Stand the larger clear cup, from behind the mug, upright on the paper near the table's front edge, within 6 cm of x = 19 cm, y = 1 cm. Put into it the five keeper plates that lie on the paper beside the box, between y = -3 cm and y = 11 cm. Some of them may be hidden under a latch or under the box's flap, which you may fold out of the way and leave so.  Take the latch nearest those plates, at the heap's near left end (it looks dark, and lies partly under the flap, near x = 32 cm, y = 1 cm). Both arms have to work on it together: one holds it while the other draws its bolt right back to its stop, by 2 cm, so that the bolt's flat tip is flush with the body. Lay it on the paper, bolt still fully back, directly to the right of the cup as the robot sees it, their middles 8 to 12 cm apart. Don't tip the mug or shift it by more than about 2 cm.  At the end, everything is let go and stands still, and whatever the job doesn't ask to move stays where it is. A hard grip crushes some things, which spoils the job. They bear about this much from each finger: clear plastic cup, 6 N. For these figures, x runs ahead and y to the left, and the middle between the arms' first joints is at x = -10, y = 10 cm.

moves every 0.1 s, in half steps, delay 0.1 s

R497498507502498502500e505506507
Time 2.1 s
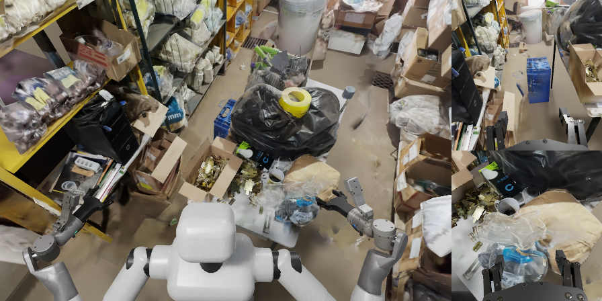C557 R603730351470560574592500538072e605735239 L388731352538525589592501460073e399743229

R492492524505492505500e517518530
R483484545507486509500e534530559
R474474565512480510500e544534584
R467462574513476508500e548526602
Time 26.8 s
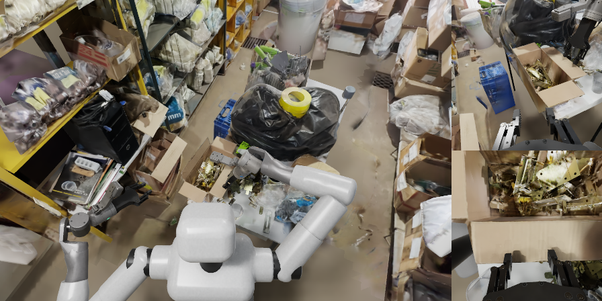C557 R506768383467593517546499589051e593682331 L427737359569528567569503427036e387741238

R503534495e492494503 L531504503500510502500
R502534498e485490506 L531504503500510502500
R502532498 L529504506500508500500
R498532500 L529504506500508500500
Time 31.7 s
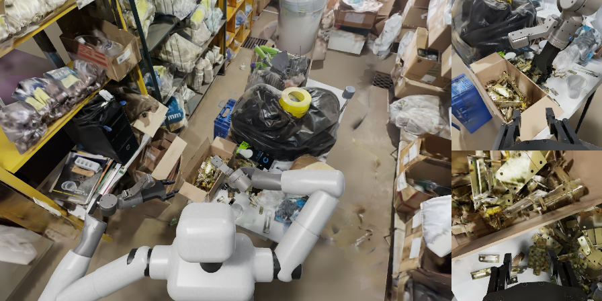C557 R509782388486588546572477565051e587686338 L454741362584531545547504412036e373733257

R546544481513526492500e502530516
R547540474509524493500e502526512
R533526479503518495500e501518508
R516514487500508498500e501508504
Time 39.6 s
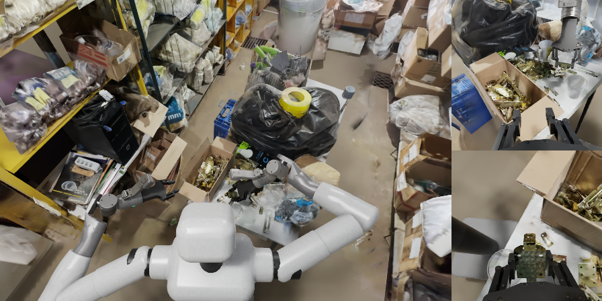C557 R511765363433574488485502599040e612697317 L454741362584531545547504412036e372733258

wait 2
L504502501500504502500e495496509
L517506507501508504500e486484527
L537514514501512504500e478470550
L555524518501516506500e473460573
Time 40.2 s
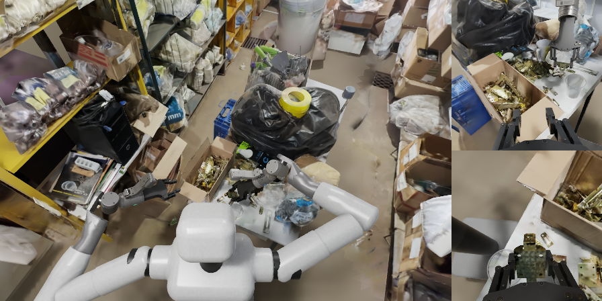C557 R511765363433574488485502599040e612697317 L458742364585532542542506410036e370730264

L573534515499522506500e473454597
L589540510499526504500e480452617
L602546504498526502500e490456627
L609548495496526503500e503464633
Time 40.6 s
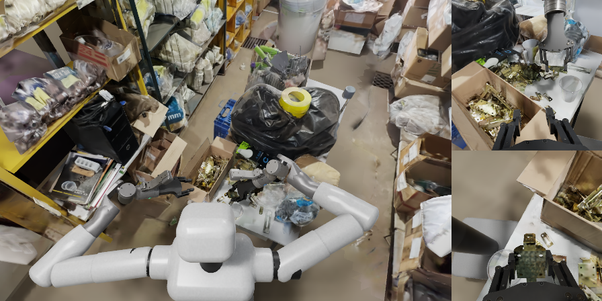C557 R511765363433574488485502599040e612697317 L475749367590535528527508404036e367721285

L611548483496528499500e515474631
L602544478496524499500e525480618
L587538474496520499500e528488599
L567528475495516497500e526496575
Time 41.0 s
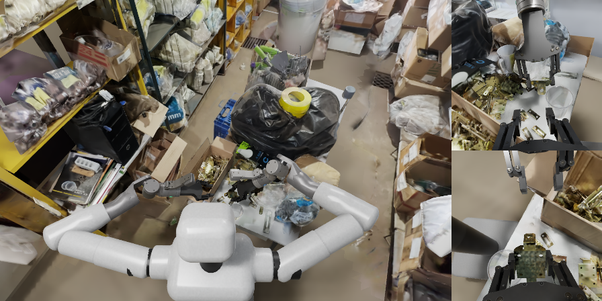C557 R511765363433574488485502599040e612697317 L496757363593534511510505401036e369717306

L540518484498510498500e517498544
L515510496e507500519
L502504502
hold
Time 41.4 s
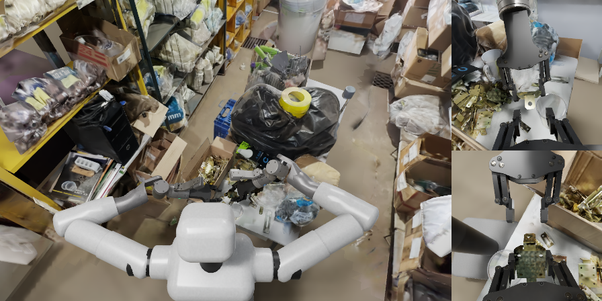C557 R511765363433574488485502599040e612697317 L501760361594533507506504400036e372716314

hold
hold
L504500501
L511500502
L512502502
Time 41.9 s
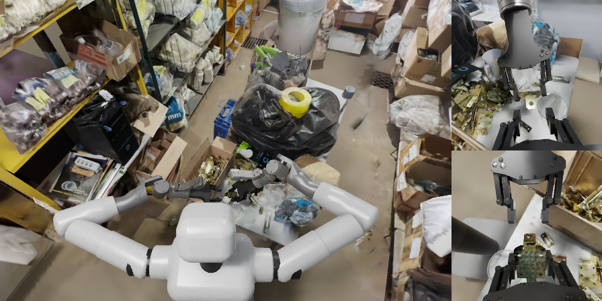C557 R511765363433574488485502599040e612697317 L502760361594533507506504400036e373716315

L511502502e511476517
L509502503e511470517
L507502503
L507502503
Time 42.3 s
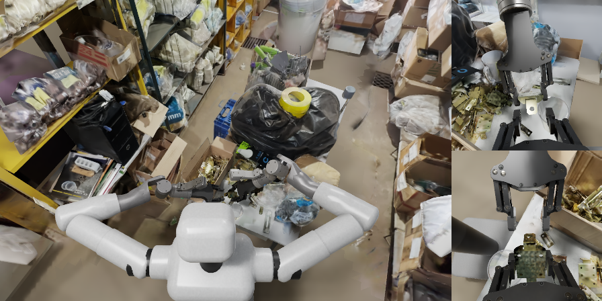C557 R511765363433574488485502599040e612697317 L504760361594533507506504400036e374713318

L506502501
L506504501
L504504499e505486507
L504504499e507484509
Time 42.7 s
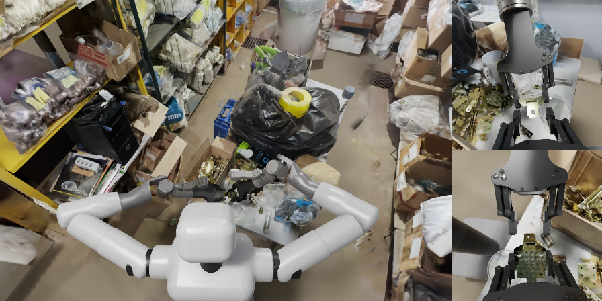C557 R511765363433574488485502599040e612697317 L505761361594533507506504400036e375712320

L506502501
L509502503
L504502501
L504502501
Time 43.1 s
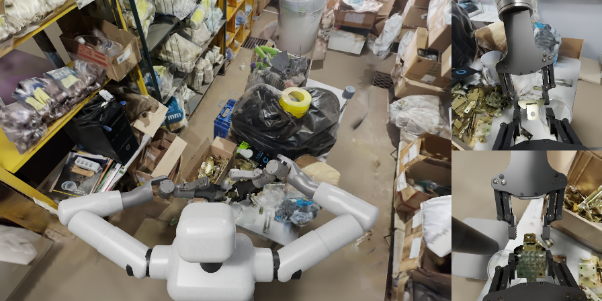C557 R511765363433574488485502599040e612697317 L506761362594533507506504400036e376710321

L506502501
L508502501
L504502501
hold
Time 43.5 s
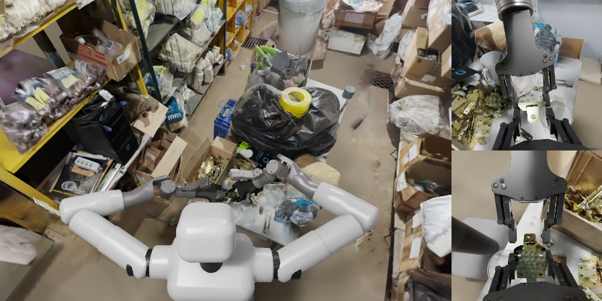C557 R511765363433574488485502599040e612697317 L508761362594533507506504400036e377710322

hold
hold
hold
L500500500498498500473
L500500500498498498473
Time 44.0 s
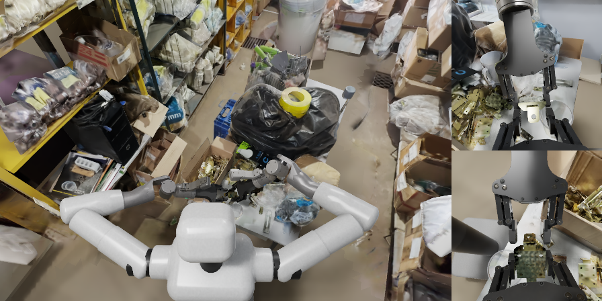C557 R511765363433574488485502599040e612697317 L508761362594533507507504400027e377710322

L500500498500500500483
L500500498500500500495
L500500500500500500495
L500500500500500500494
L496496499500500500504
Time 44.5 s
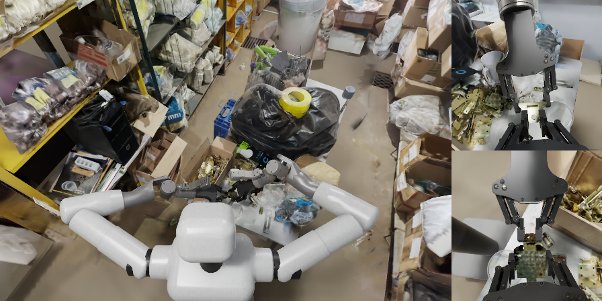C557 R511765363433574488485502599040e612697317 L508761362594533507507503400015e377710322

L491492497
L489490498
L490490500
L490490500
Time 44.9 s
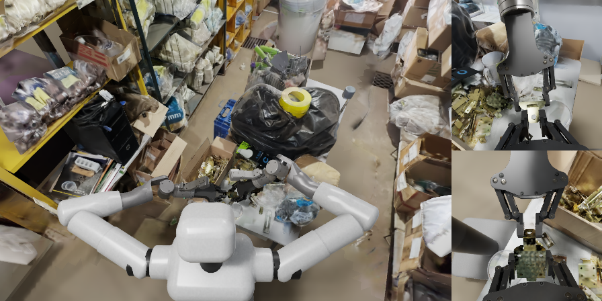C557 R511764362433574488485502599040e612697317 L506760362594533507507503400015e376710320

L490490500
L490490500
L490490500
L494494499
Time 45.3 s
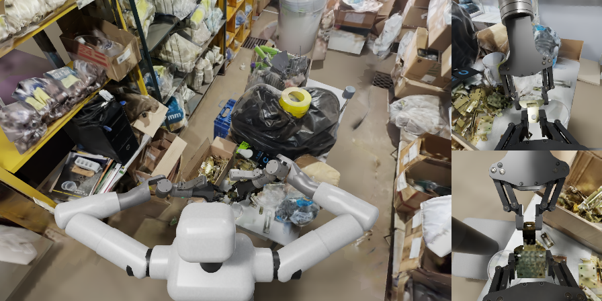C557 R510764362433573488485502599040e612697317 L504758361594533507507503400015e375710318

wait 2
R502502502
R502502502
R502502502
R502502502
R502502502
R502502502
R502502502
R502502502
R502502502
R502502502
R502502502 L498500500500500500521
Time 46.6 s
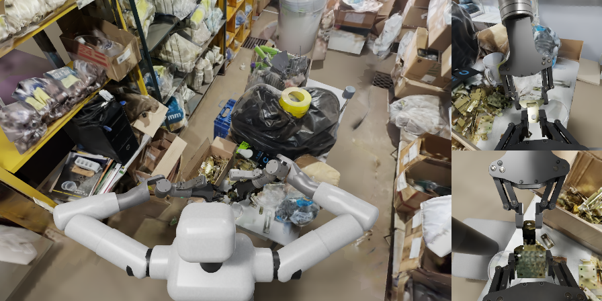C557 R510764362433573488485502599040e612697317 L504758361594533507507503400015e374710317

R502502502 L498500500500500500521
L500500502500500500515
hold
hold
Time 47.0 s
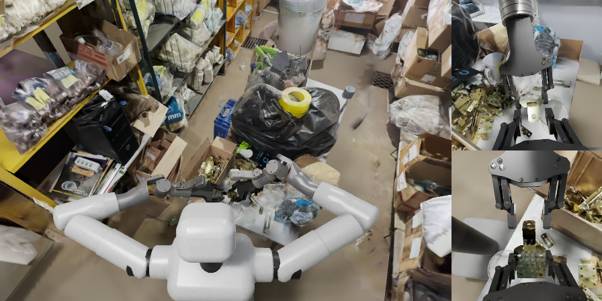C557 R511764362433574488485502599040e612697316 L504758361594533507507503400035e374710316

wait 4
R512500500 L489496498
R524500500 L477492498
R528504498499504494490 L471490498
R525506494499508484490 L473492498
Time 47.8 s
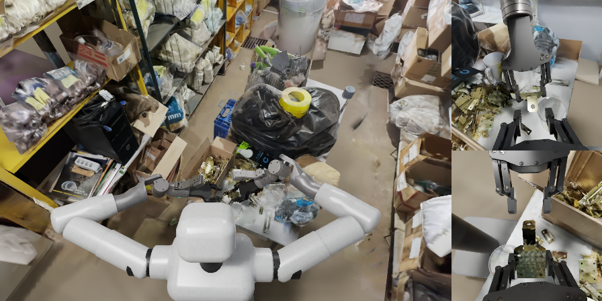C557 R515765363434575489487503599040e613698315 L500756361594533507506503400035e372711313

R522510484499506482490 L473492498
R518510483499504484490 L473490498
R519514481498506486490 L472490500500498500500
R519512481500504486490 L472490500
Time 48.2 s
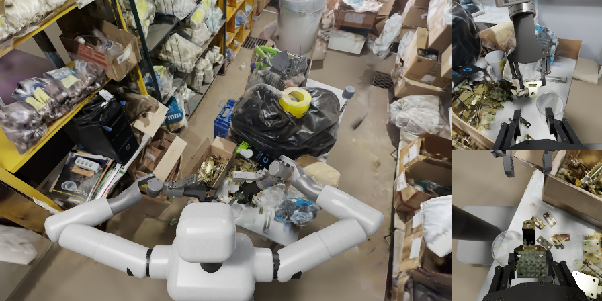C557 R520768360445583492494506600040e614697312 L494754360594533507507503400035e370713307

R519512481500504486490 L474492500500496502500
R517512481500504488490 L474490500
R519512481498504488490e508514489 L473490498500496500500
R520512483498502488490e509516491 L472490500500494500500
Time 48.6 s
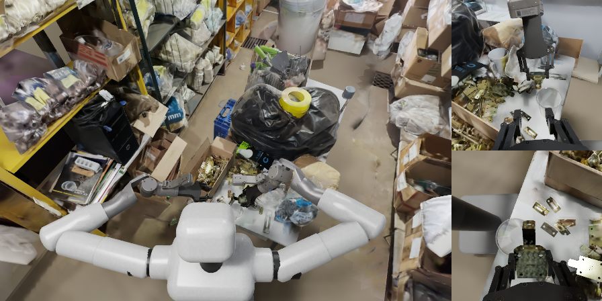C557 R524770358452587493498507600040e615697310 L489753360594534509509503400035e368714301

R517510481499502492490 L474490500498492502500
R519510481499502492490 L474488502500492502500
R522510482498502490490 L474486500500494500500
R522510482500502490490 L474488500500494500500
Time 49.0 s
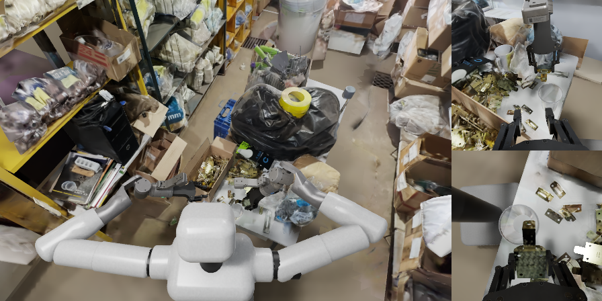C557 R529772355458590494501508600040e617699307 L484751360593535513514502401035e366717294

R522510482500502490490 L474488502500494502500
R522510482499502492490 L474490502500494502500
R522512484499502492490 L474488502500492500500
R522512484499504492490 L474490500500492500500
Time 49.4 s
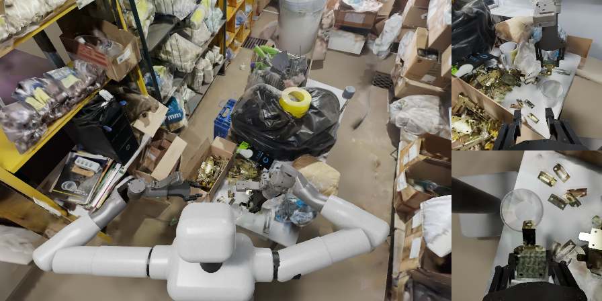C557 R534775353464593495504508600040e618700305 L478749361592536518518501402035e366721287

R520514485498502490490 L474488500500494502500
R520514487498502490490 L472488500500494502500
R518516487499502492490e505516493 L472488502500492502500
R518518487499502492490e505518493 L474490502500492500500
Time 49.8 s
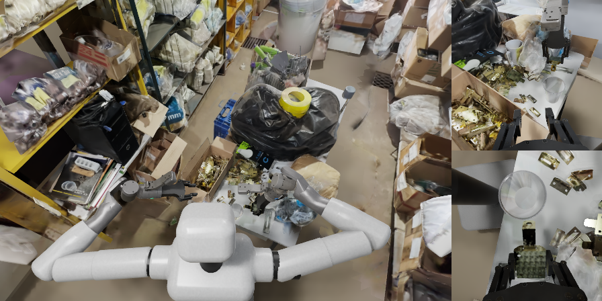C557 R539778351471595495508508599040e619701303 L472747361590537522524501403035e366724280

R512522486499502492490 L474490500500494500500
R510524486499502492490 L472490500498492502500
R506528489499502492490 L472488502500492502500
R502530489499502492490 L474488502500494502500
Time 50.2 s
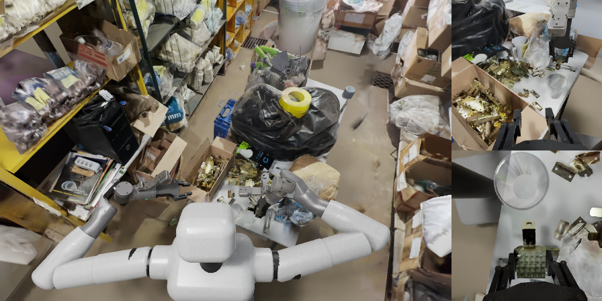C557 R542782350475597496511507599040e619703304 L467745361589538526528500404035e367727276

R498530488497500492490 L474490502500494502500
R496528488497500492490 L474490504500492502500
R497518492 L482492503
R495516493499500496490 L484494501500496500500
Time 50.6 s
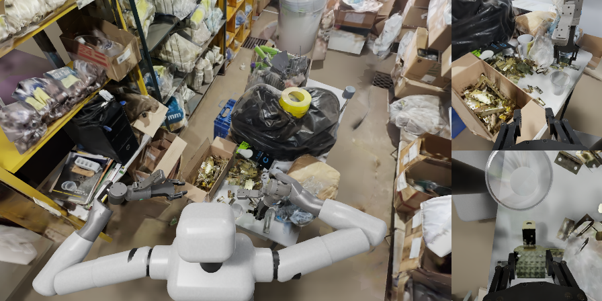C557 R542787349480598495513508599040e618702307 L463743361587539529532500405035e368730272

R495518495499500496490 L482494501500496500500
R495518493499498496490 L482494503
R495516495499500496490 L484494502500496502500
R493516495499500496490 L484494502500494502500
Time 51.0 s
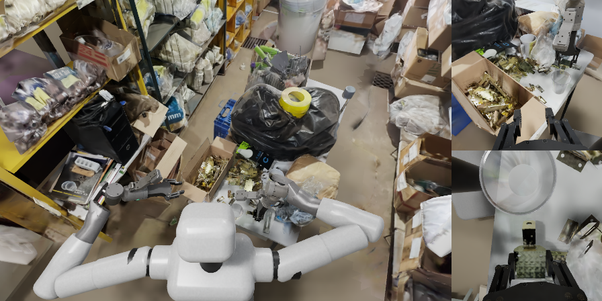C557 R541791349483598495515508599040e617702310 L460742361587539531534499406035e368731270

R493516495499500496490 L484494501
R495512495 L488496500500496500500
R495512497499500496490 L488496502
R495510497 L488496502500496502500
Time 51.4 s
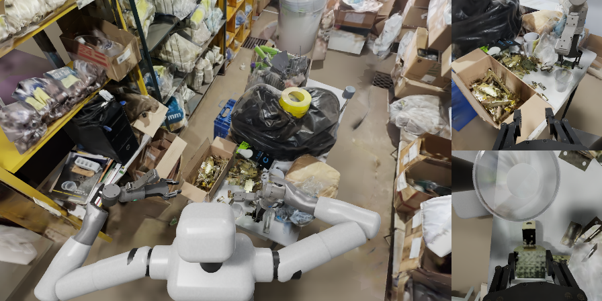C557 R541794349485599495516508598040e616703312 L457741361586539533536499407035e369732268

R497510496 L488496502
R498508498500500498490 L490496502
R498508498e492490513 L490496502500498500500
R498508500e492488511 L492498501
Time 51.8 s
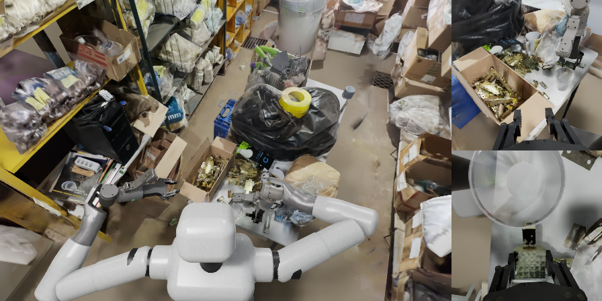C557 R540795348487599494517508598040e615702314 L455741361585540534537500407035e369733267

R500506502500500498490 L494498501
R498504502 L496500501
R498504500
R498506500
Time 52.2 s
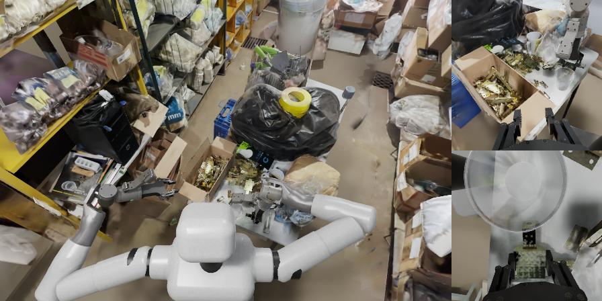C557 R541797348488599494517508598040e614701316 L455740361585540534538500407035e369733267

R498506500
R498506500
R498506500
R498506500
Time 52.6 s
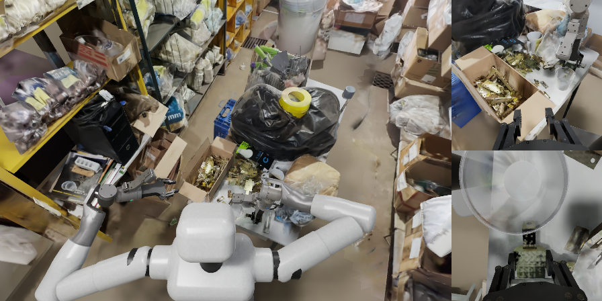C557 R541798348488599494517508598040e614702316 L455740361585540534538500407035e369733267

R498506500
R498506500
R498506500
hold
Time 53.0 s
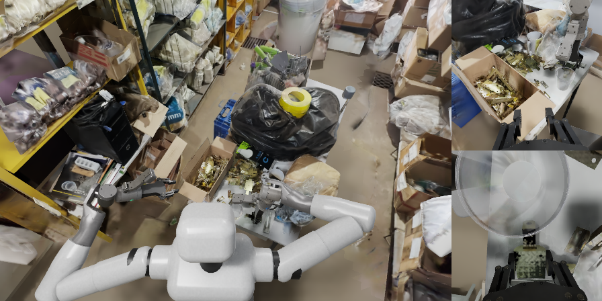C557 R541799349488599494517508598040e613702316 L455740362585540534538500407035e369733267

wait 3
R500502498500498500514
R500502498500498500508
R498502498500500500506
hold
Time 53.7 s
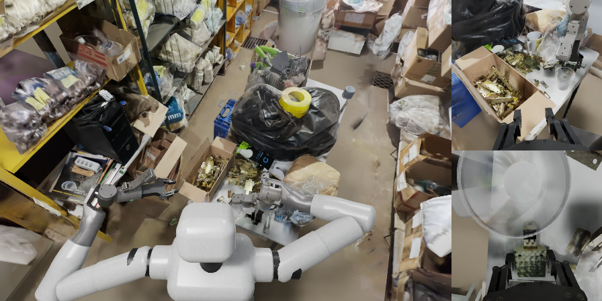C557 R540799349487599494517508598046e613702316 L455740362585540534538500407035e369733267

hold
hold
R500490498
R500478498
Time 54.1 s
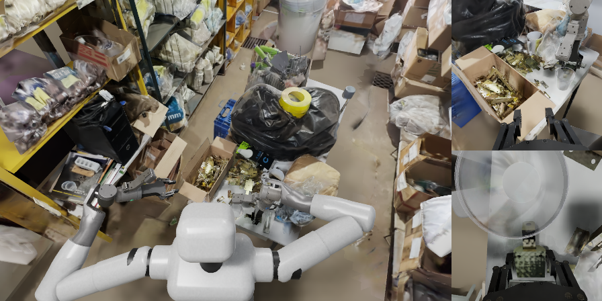C557 R540798349488599494517508598046e613702316 L455740362585540534538500407035e369733267

R500474500
R498474498
R498474498
R498474498
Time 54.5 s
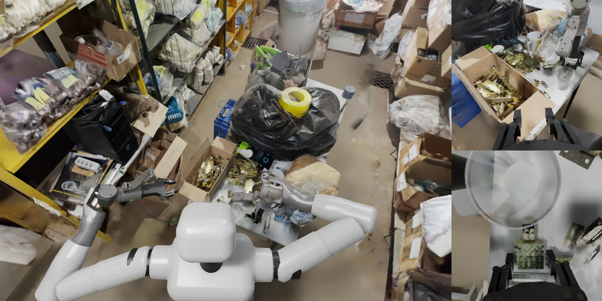C557 R541793349488599494517508598046e614700315 L455740362585540534538500407035e369733267

R498474498
R496482499
R496492499
R497498496
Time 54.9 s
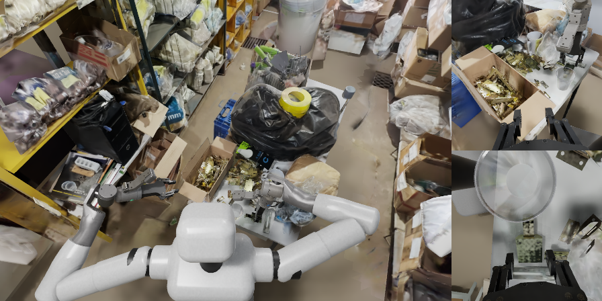C557 R541791349488599494517508598046e614699314 L455740362585540534538500407035e369733267

R497498496
R497498496
R497498496
R497498496
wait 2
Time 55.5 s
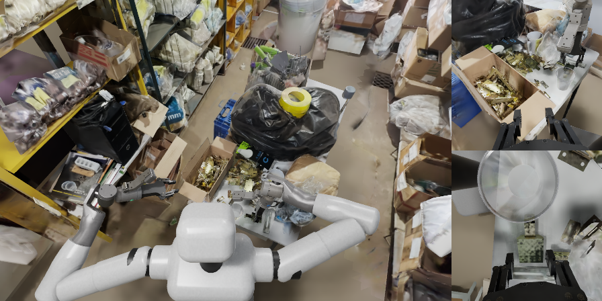C557 R540790348488599494517508598046e614699314 L455740362585540534538500407035e369733267

hold
hold
R493500509501494504469
R487500520501490508469
R486502528502488510480
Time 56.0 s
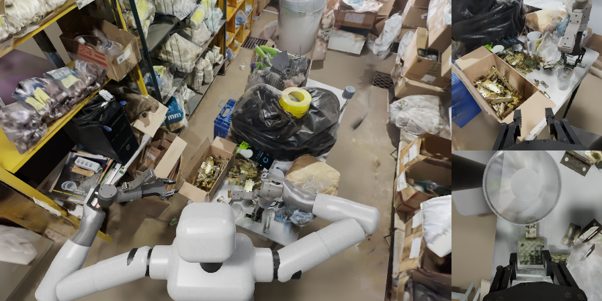C557 R539790350485599494512508599019e613698314 L455740362585540534538500407035e369733267

R488502528500488510500
R488504526499490508500
R488504528499490508500
R486504527500488510500
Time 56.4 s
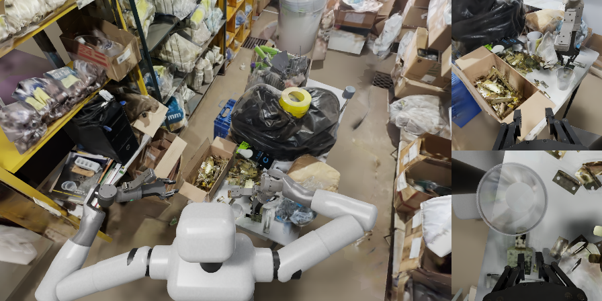C557 R535790354478597492502509600016e612698317 L455740362585540534538500407035e369733267

R486504528500490510500
R486506527499490508500
R484506529501488508500e493516519
R484506527500488510500e493518519
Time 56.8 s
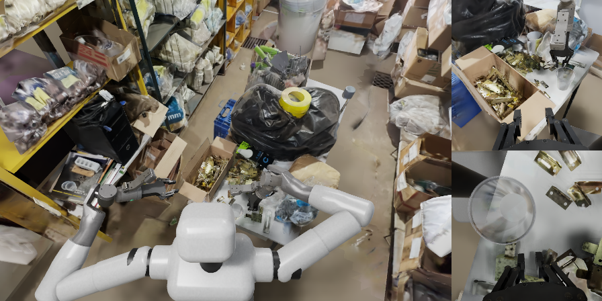C557 R532791359473596490493508599016e610698321 L455740362585540534538500407035e369733267

R482506525500490510500
R484508527499490508500
R484506525500490510500
R484508527500490510500
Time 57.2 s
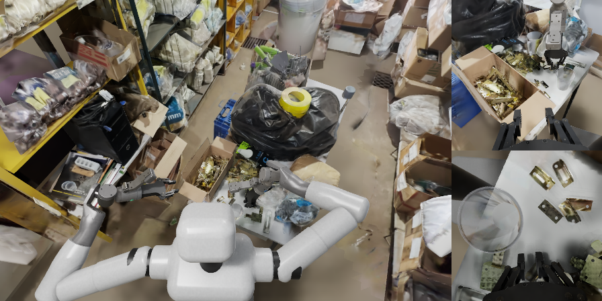C557 R528791364467593487484508598016e608700325 L455740362585540534538500407035e369733267

R484508525501490508500
R484506527501490508500
R482506525499488508500
R484506527499490508500
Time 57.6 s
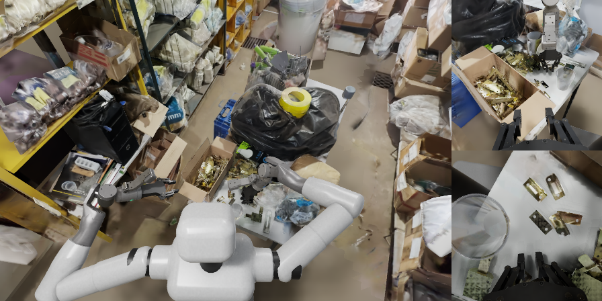C557 R524792368462591484475507597016e605701329 L455740362585540534538500407035e369733267

R484506527499490508500
R491504518501494506500
R492504515501496504500
R491504518501494506500
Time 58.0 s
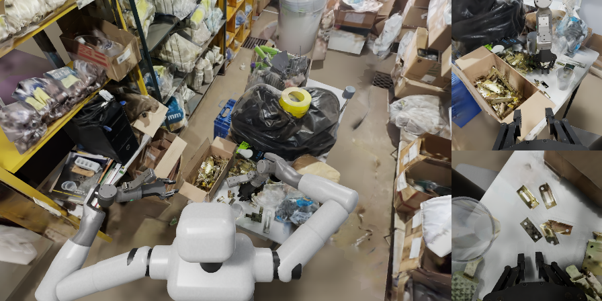C557 R522793371459589482470506595016e602703332 L455740362585540534538500407035e369733267

R489504520501494506500
R491502518501494506500
R493502517499494506500
R493502517499494504500
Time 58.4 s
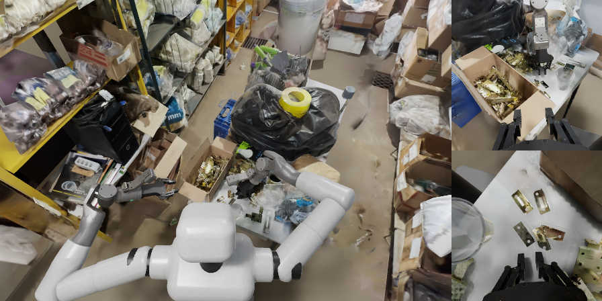C557 R519793374456587479464504593016e600704335 L455740362585540534538500407035e369733267

R492504515
R492502513501496504500
R494502511501496506500
R496502511501496504500
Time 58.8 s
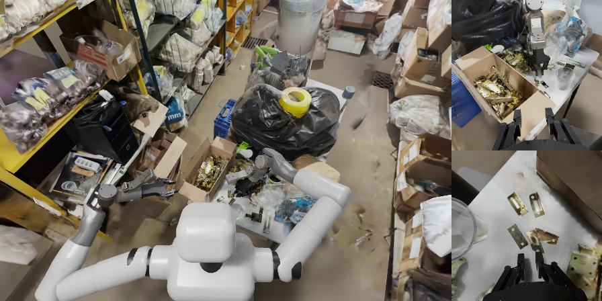C557 R518793376454586478461503592016e598704337 L455740362585540534538500407035e369733267

R496502511e487492510
R496502511500498502500e485492510
R500502510500498502500
R500502510
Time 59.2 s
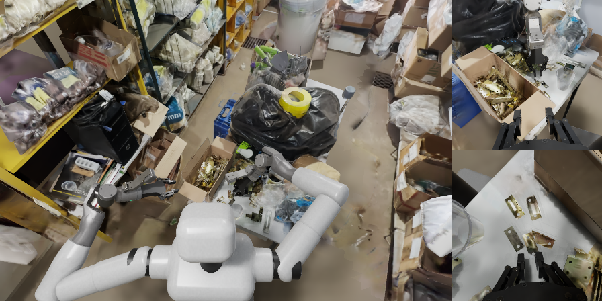C557 R517793377453585477459502591016e596704338 L455740362585540534538500407035e369733267

R499504508500498502500
R497504507501496504500
R497504507
R497504507500496502500
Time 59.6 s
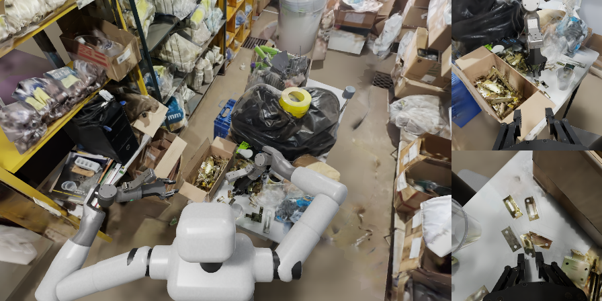C557 R516794378452584476457502590016e595705339 L455740362585540534538500407035e369733267

R497502507501496504500
R497502509501496504500
R497504509e487494508
R497504509500498502500e485492510
